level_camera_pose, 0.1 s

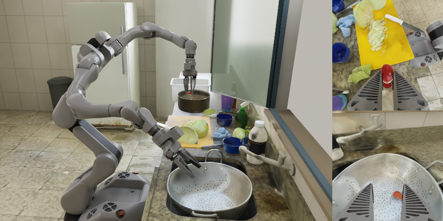R 128 697 1134, 72 62 -31, -40 0 -92, 79. L 166 592 2008, -3 93 -36, -94 9 32, 28. Camera 920, 0 34 94, 100 0 0
R532674533572562469460500408079 L541648752497593464406509532028

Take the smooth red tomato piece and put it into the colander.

R532671540577558474470498405081 L540647747495591460405507529028
